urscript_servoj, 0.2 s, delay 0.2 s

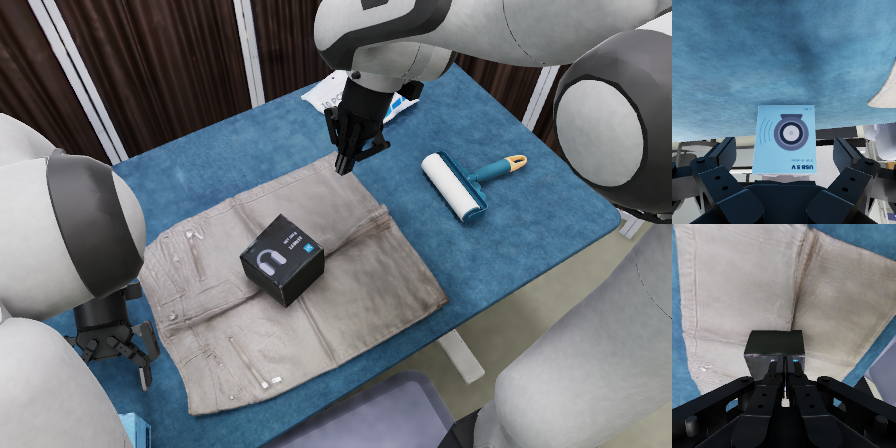R joints 2 1 -2 -132 25 122 10, 476 -183 209, -13 36 -93, -94 -34 0, 1. L joints -7 30 5 -122 8 98 -36, 331 284 62, -79 20 -58, -25 -97 1, 85. Camera -53 94 903, 51 -25 -83, -44 -90 0
servoj([0.0300, 0.0088, -0.0383, -2.3028, 0.4295, 2.1267, 0.1675]) # right
rq_move(251) # right
servoj([-0.1209, 0.5165, 0.0874, -2.1360, 0.1460, 1.7096, -0.6366]) # left
rq_move(1) # left

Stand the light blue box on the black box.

servoj([0.0299, 0.0064, -0.0383, -2.3081, 0.4310, 2.1289, 0.1676]) # right
rq_move(254) # right
servoj([-0.1260, 0.5135, 0.0926, -2.1483, 0.1550, 1.7175, -0.6417]) # left
rq_move(0) # left
